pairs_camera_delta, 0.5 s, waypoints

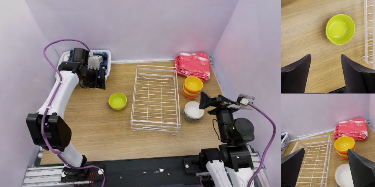R 307 6 681, 1 -90 44, 95 14 26, 84. L -221 -39 850, 25 8 96, 96 12 -26, 60. Camera 896, 0 -56 -83

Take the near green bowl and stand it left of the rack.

R: position x=+0 y=+1 z=+0 rotation rx=-0.3 ry=-0.1 rz=-0.2 grip=+1 | L: position x=-2 y=-6 z=-16 rotation rx=+1.8 ry=+0.4 rz=-0.5 grip=+1
